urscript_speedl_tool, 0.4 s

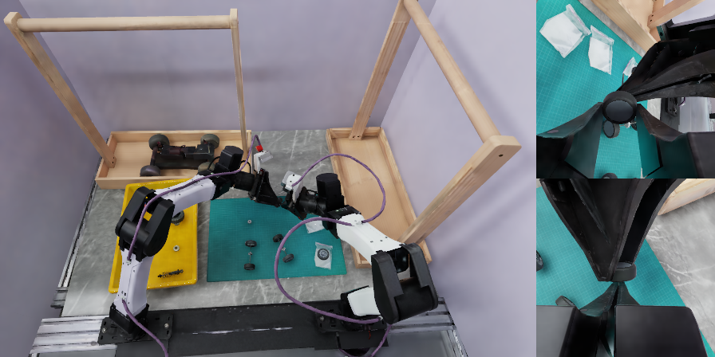R 58 850 482, -79 44 43, 42 -11 90, 1. L 32 843 497, 95 30 -7, 18 -73 -66, 34. Camera 972, 1 82 57, 100 -1 0

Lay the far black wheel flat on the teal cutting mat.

speedl(in_tool([0.000, 0.000, 0.000, 0.00, 0.00, 0.00]), a=5) # right
rq_move(198) # right
speedl(in_tool([-0.001, 0.000, 0.002, 0.00, 0.00, -0.01]), a=5) # left
rq_move(197) # left
